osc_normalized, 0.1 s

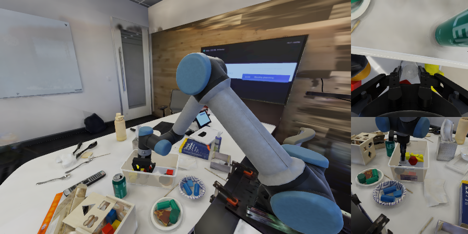R 607 200 53, 4 9 -99, 73 68 9, 38. Camera 75 534 645, 62 -71 -34, -74 -67 3

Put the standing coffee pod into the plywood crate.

[-0.031, -0.025, 0.201, 0.000, 0.000, 0.000, 1.00]
